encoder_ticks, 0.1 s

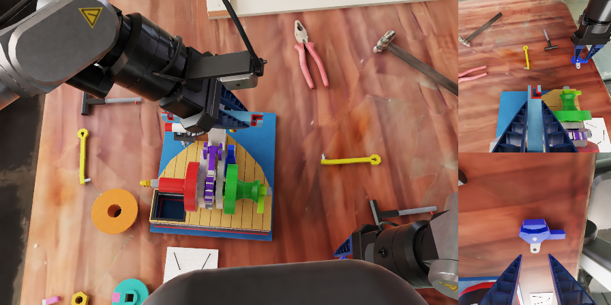R joints 0 -91 21 -146 109 -60 -114, 174 -215 54, 2 27 -96, -99 15 2, 38. L joints -91 52 -66 -83 -52 -63 -36, 398 -46 249, -11 -70 -71, -99 16 -1, 18. Camera 134 -7 775, 37 -3 -93, -7 -100 0
2052,1013,2292,382,3290,1364,750,38,1017,2635,1294,1100,1453,1332,1643,18

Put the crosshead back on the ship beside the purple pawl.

2052,1013,2292,382,3290,1364,750,39,1015,2626,1295,1121,1456,1323,1653,2
